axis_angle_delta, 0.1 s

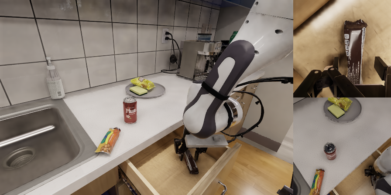R 501 -77 55, -2 2 -100, 62 78 0, 63. Camera 301 363 545, 66 -62 -42, -67 -74 2

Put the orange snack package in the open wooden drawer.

position: -0.2 0.1 0.1; rotation: -0.14 0.96 0.23 0.2; gripper: 6.3
